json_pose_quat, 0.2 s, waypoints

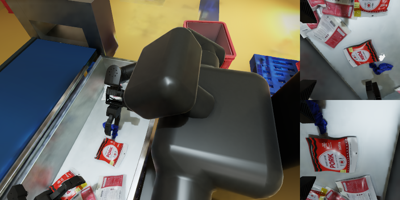R 360 -126 116, 4 51 -86, 0 86 51, 104. L 340 191 268, -26 -50 -83, -38 -74 56, 108. Camera 50 188 995, 14 -55 -82, -97 -25 0
{"right": {"position": [0.360, -0.126, 0.116], "rotation": [0.020, 0.006, 0.964, 0.266], "gripper": 0.104}, "left": {"position": [0.340, 0.191, 0.268], "rotation": [0.286, 0.929, -0.223, -0.069], "gripper": 0.108}}

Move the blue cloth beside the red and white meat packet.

{"right": {"position": [0.383, -0.148, 0.119], "rotation": [0.018, -0.013, 0.981, 0.194], "gripper": 0.103}, "left": {"position": [0.341, 0.190, 0.268], "rotation": [0.285, 0.930, -0.223, -0.069]}}
